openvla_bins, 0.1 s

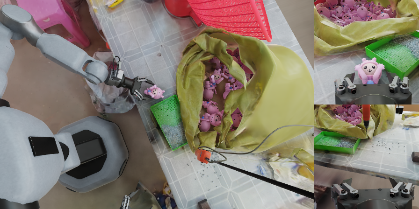R -51 408 894, 63 -41 66, 63 77 -13, 90. L -21 -62 1041, 82 27 50, -21 96 -18, 76. Camera 1054, 0 -18 -98

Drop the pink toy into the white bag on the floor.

128 128 128 128 128 128 255 130 129 129 128 128 128 218
